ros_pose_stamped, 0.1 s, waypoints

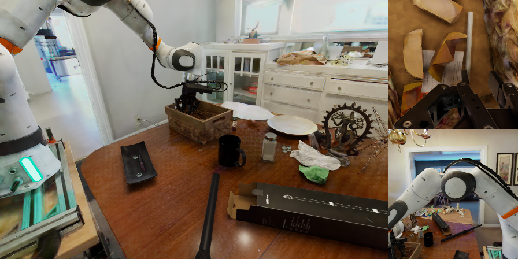R 620 87 67, -24 2 -97, -95 21 24, 32. Camera 134 -689 454, 51 73 -46, 80 -59 -6
pose: {position: {x: 0.6202, y: 0.0870, z: 0.0666}, orientation: {x: 0.623, y: -0.772, z: -0.085, w: 0.088}}
gripper: {position: 0.0315}

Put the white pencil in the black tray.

pose: {position: {x: 0.6216, y: 0.1025, z: 0.0491}, orientation: {x: 0.630, y: -0.766, z: -0.096, w: 0.080}}
